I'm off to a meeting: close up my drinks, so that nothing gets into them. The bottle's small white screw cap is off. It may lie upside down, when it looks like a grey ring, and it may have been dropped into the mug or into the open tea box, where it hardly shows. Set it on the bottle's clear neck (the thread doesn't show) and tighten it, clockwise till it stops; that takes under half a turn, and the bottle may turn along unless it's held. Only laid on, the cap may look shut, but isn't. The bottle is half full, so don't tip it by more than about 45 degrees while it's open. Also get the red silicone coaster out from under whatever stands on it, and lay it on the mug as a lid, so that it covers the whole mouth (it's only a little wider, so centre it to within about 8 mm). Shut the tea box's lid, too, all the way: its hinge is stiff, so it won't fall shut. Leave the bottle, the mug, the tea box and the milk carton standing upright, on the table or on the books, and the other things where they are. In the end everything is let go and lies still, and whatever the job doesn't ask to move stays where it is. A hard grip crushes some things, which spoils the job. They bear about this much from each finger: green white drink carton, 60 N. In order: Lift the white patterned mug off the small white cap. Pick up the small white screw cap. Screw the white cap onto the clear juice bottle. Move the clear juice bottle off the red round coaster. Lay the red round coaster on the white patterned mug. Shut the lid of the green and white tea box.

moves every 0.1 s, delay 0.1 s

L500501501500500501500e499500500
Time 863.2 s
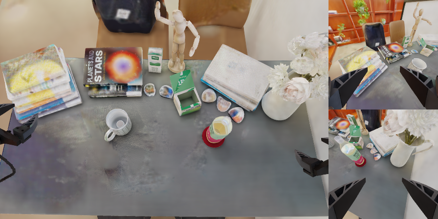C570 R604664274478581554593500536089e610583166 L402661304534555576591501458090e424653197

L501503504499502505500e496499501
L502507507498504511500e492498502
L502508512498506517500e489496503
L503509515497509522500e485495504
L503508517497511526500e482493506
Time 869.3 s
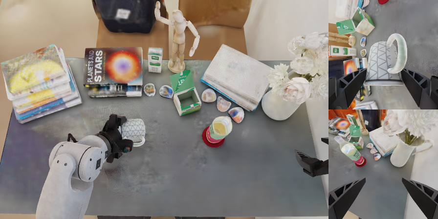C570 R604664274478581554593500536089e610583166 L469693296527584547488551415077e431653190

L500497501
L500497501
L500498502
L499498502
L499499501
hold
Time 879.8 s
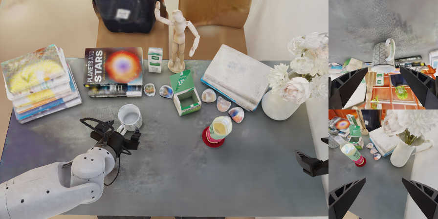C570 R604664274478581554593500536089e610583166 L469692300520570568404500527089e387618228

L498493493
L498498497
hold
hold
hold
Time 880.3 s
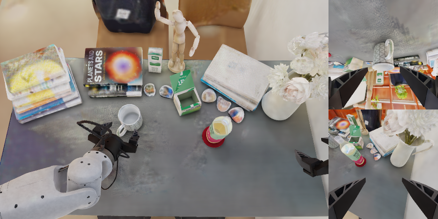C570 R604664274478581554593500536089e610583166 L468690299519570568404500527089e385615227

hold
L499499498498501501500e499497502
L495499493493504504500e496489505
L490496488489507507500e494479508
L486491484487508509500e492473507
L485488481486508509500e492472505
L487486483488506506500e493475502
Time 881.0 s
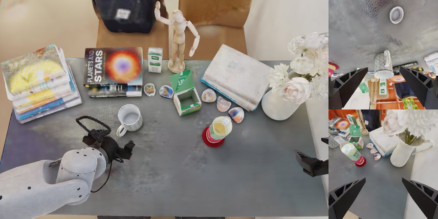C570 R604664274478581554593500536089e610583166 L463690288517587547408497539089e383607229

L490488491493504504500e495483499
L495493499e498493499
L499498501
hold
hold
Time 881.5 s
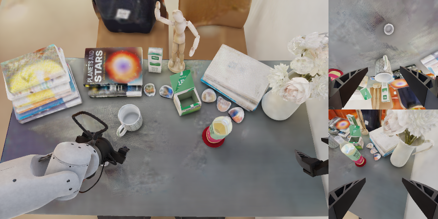C570 R604664274478581554593500536089e610583166 L461687286515590541409496542089e382602230

hold
L497507496497501501500e501500503
L489523486487503505500e503500511
L479535476478505510500e507500521
L475533476475506511500e509497527
L474523481478505510500e509494526
L481511492487503507500e507494518
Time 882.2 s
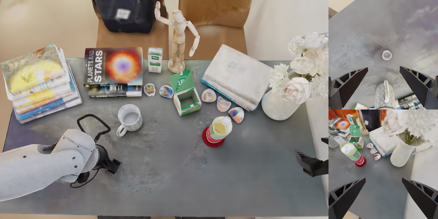C570 R604664274478581554593500536089e610583166 L451701274504600508413500550089e384601236

L493503500496501503500e503497508
L500500502
hold
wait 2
L500512501e503505503
L500535500e508515508
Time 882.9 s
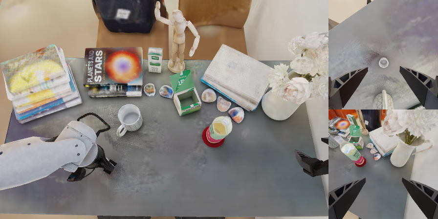C570 R604664274478581554593500536089e610583166 L448703273500600501414499551089e386601241

L500542495e509518508
L500524492e505511504
L501507496
hold
hold
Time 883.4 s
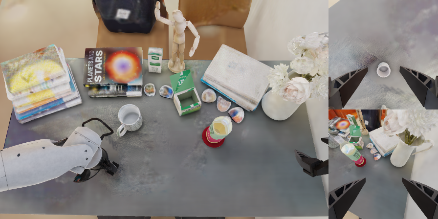C570 R604664274478581554593500536089e610583166 L448714273499600500414499551089e388605243

hold
L500500500500500499460
L500500500500500499460
L499500500500500500460
L500499500500500500460
L500499500500500500472
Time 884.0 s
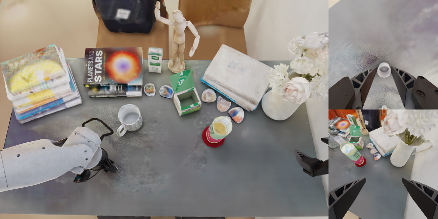C570 R604664274478581554593500536089e610583166 L448714272500600500414500551029e388605243

L500500500500500500488
L500500500500500500488
L504498501499499499488e501501501
L514493503498497496490e502503502
L527487507497495493490e504506504
L540479509495492489490e506509505
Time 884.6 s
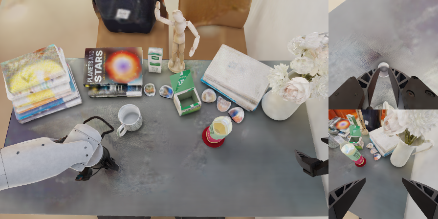C570 R604664274478581554593500536089e610583166 L452712273504600498412505548029e388606243

L550471510493491486490e507511505
L555464510492491483490e507512505
L557458509492491481490e508512504
L554454508492492481490e508512504
L549453507492494482490e508512503
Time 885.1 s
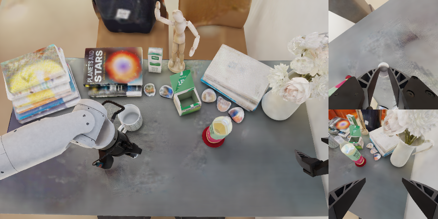C570 R604664274478581554593500536089e610583166 L479694277534593487412536530029e391611245

L540456506493495484490e507511503
L529465505494497487490e505509501
L517479502497499492490e504506501
L507492501499499497490e502503500
L502498499
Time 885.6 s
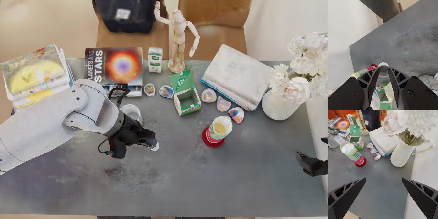C570 R604664274478581554593500536089e610583166 L494676280555582481421558520029e394615246

hold
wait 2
L507498501498499498490e504504503
L524490506494498493490e514515508
L545478511489495487490e527528513
L562464513483493480490e540539513
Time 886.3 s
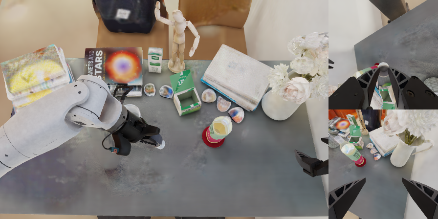C570 R604664274478581554593500536089e610583166 L501673281561576477425564513029e399620247

L569453513477493474490e550545510
L566445513472492470490e557546504
L556442513470493468490e558542496
L541447514472494470490e554535492
L527459512478496476490e544525490
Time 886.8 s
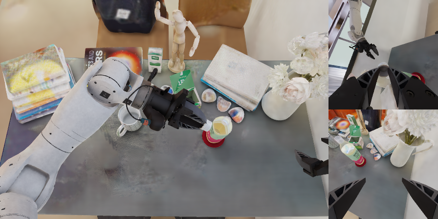C570 R604664274478581554593500536089e610583166 L533643289592517464469588465029e423640250

L514475508486498484490e528515492
L505491504494499493490e512506496
L501499501
hold
hold
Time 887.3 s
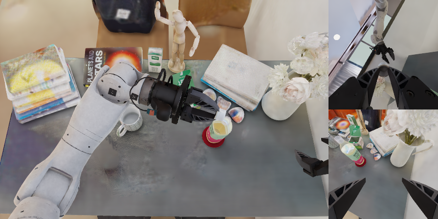C570 R604664274478581554593500536089e610584167 L536637291593500464482587453029e433645248

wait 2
R496500501500500502500e500502500
R486501504502499507500e501509501
R472501509504497514500e503518503
R459499514505495520500e504525506
R450494517507493524500e505531510
R444487518508491526500e505533513
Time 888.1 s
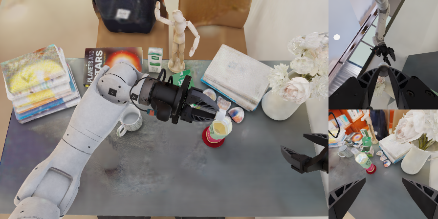C570 R587662280453567558587523544089e612593169 L536637291593500464482587453029e433645248

R442481518509489527500e505534518
R442474517510487528500e505534522
R446471513510486526500e505531525
R453469510510486523500e505526526
R460469506509486520500e504521526
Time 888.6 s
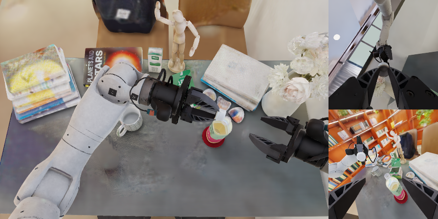C570 R560650286419529551559547566089e614608178 L536637291593500464482587453029e433645248

R469472503508488517500e503516524
R477476501506490513500e503512520
R484483499505492509500e502508516
R491490500503495505500e501504510
R497497500e501502505
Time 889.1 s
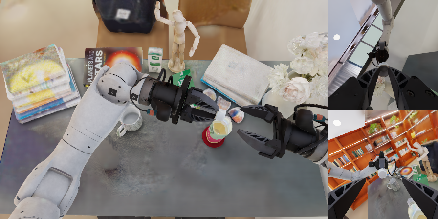C570 R547637287407501536532550581089e615615188 L536637291593500464482587453029e433645248

hold
hold
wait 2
R489500505e499505505
R467500513e499511514
R461499512e499512516
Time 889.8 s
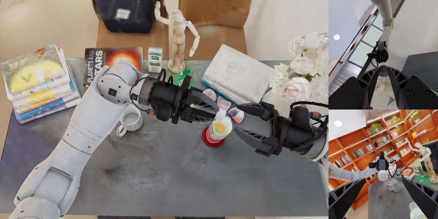C570 R541637290407501537532550580089e615616190 L536637291593500464482587453029e433645248

R478498503e499506509
R494499500
hold
hold
hold
R500500500501500500460
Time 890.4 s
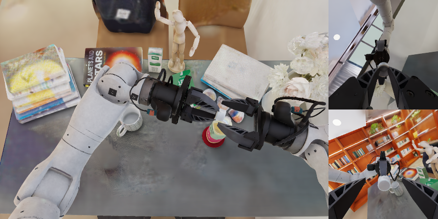C570 R536637291407500536531550581089e615619194 L536637291593500464482587453029e433645248

R500500500501500500460
R500499501500500500460
R500500501500500500460
R500500500500500500472
R500500499500500500487
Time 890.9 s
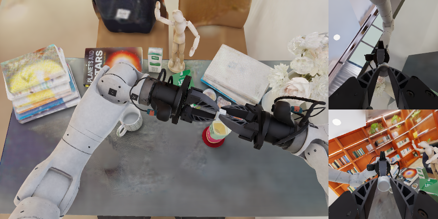C570 R536637291407501536531550581029e615619194 L536637291593500464482587454029e433645248

R500500499500500500487
R500500500500500500487
hold
L500500501500500501540
L500500501500500501540
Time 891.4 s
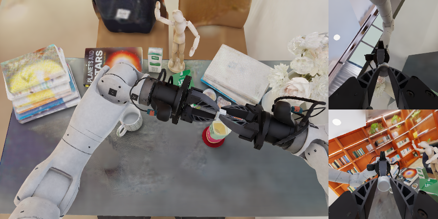C570 R536637291407500536531550581029e615619194 L536637291593500464482587453039e433645248

L500500500500500500540
L500500500500500500532
L496501501500500500518
L493501502500500500507
L492501503e488493504
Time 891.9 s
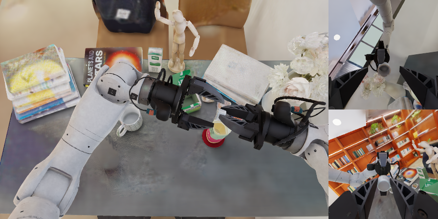C570 R536637291407500536531550581029e615619194 L535637291593500464482587453089e432645248

L493500504e488493505
L493501503
L495500502
L495501501
L495501502
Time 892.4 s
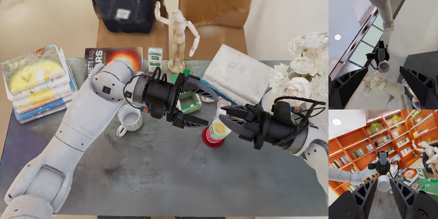C570 R536637291407500536531550581029e615619194 L532637293594500465482587453089e429643249

L495501502
L496500502
L496500501
L495500501e492495503
L495500502e492494503
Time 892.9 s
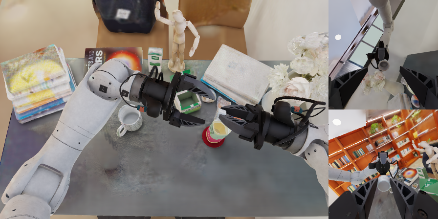C570 R536637291407500536531550581029e615619194 L530637293593500465483587453089e427642249

L495501502
L496500502
L495501501
L496501501
L498501501
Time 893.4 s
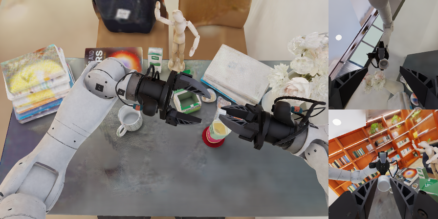C570 R536637291407500536531550581029e615619194 L528637294594500465482587453089e425641250

hold
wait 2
L501502500498500501500e500500500
L504508503495499504500e501500500
L507516506490497507500e503501501
L510523507485496510500e505502501
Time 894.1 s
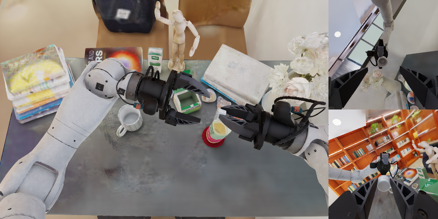C570 R536637291407500536531550581029e615619194 L529641296594503467479582446089e426641250

L512531508482495513500e507502501
L513537508480494515500e509503501
L513541507478493516500e510503501
L512545505477493517500e510502502
L510547502477493518500e510502502
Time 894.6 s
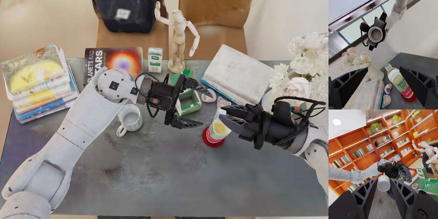C570 R536637291407500536531550581029e615619194 L534661300595519474468546417089e429642251

L507546501479493518500e510502502
L505543499481493517500e509502502
L503539497484494515500e508501501
L501532496487495513500e507501501
L500524497490496510500e506501501
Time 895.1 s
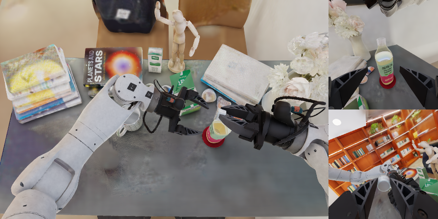C570 R536637291407500536531550581029e615619194 L535683300589539476471506404089e433643252

L501514498495498505500e504500501
L502505499e503500501
hold
hold
hold
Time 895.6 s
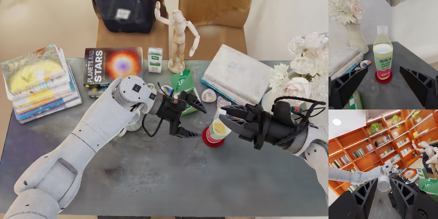C570 R536637291407500536531550581029e615619194 L536686299587542475472500404089e436643252

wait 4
L516508497e512502501
L546521489e534505502
L554523482e539505502
L532510486e522502501
L507503495
hold
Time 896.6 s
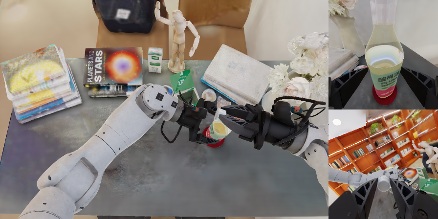C570 R536637291407500536531550581029e615619194 L551693295587542475473500404089e446644252

hold
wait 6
L500500500499500500460
L500500500499500500460
L501500500500500500466
L501499500500500500481
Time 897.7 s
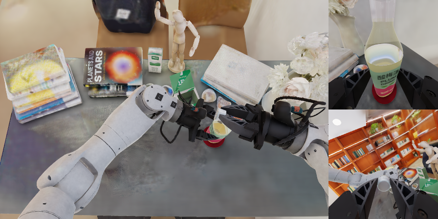C570 R536637291407500536531550581029e615619194 L551694295587542475473500404061e445644252

L501499500500500500481
L501499500500500500481
R499501500501500498490e501498501
R498505500505498492490e505492505
R497509500510495485490e510483512
R497511503514493478490e514475519
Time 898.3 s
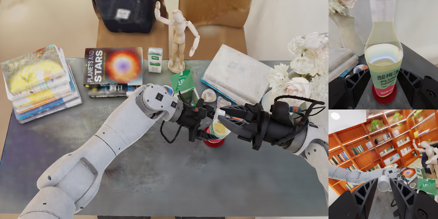C570 R535639292406509534534540585029e617614197 L551694295587542475473500404060e445644252

R498513504519490473490e515466524
R500513504523486470490e515458528
R503512504525483467490e512452530
R505510505528480466490e508446531
R506506505529476467490e502442531
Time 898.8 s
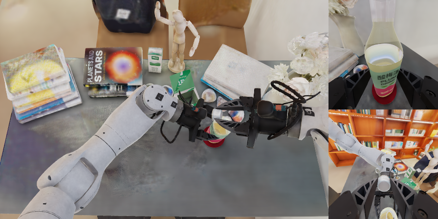C570 R537646295416548523517482597029e622594210 L551693295587542475473500404060e445644252

R505505502528473467490e496443531
R508503502527472468490e490441526
R509502498523470470490e485442524
R510501497519469473490e480446521
R510501496515471475490e478452518
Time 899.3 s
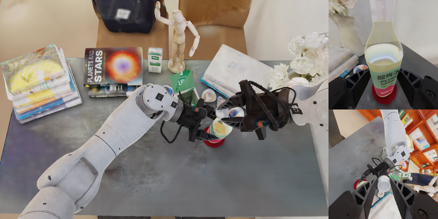C570 R540647295439578516455450574029e619568222 L551693295587542475473500404060e445644252

R510501495512475478490e478459513
R509500495509478482490e480466509
R508500495505484487490e484475506
R505500497503491492490e490486503
R502500499501497497490e496494501
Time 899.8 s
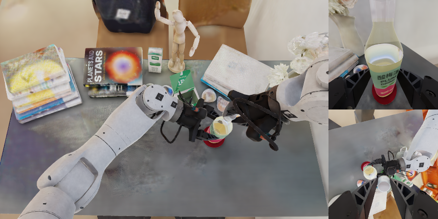C570 R545648293462592511418461541029e610550228 L551693295587542475473500404060e445644252

hold
hold
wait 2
R503503501501496497490e495496504
R508509506503486489490e483486516
R511516509504475482490e467477531
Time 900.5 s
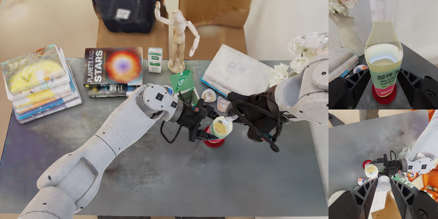C570 R547649294469594510411467531029e604547232 L551693295587542475473500404060e445644252

R508520508503467478490e453475540
R504523503499464477490e447480543
R499521500496468481490e451489538
R498515499497479488490e467496525
R499507499499491495490e486499510
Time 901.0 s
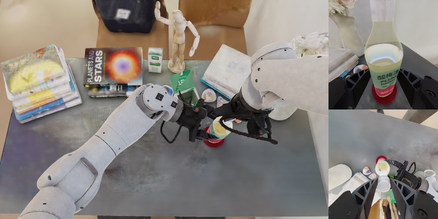C570 R549658296497600501402497480029e586539247 L551693295587542475473500404060e445644252

R499502499
hold
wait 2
R500504499
R501506499
R501507499
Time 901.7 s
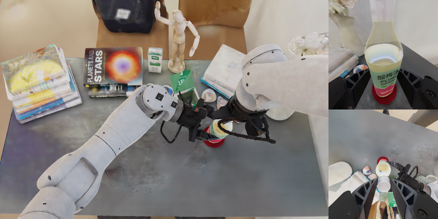C570 R549660296500600500403500475029e583539250 L551693295587542475473500404060e445644252

R501507498
R501506498
R500506499
R500505499
R500505500
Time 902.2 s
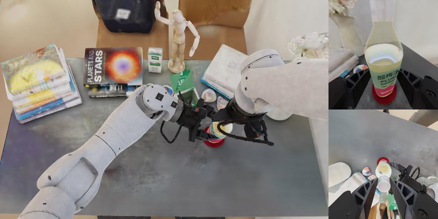C570 R549663295500600500403500475029e583540251 L551693295587542475473500404060e445644252

R500504500
R500504500
R500504500
R500504500
R500503500
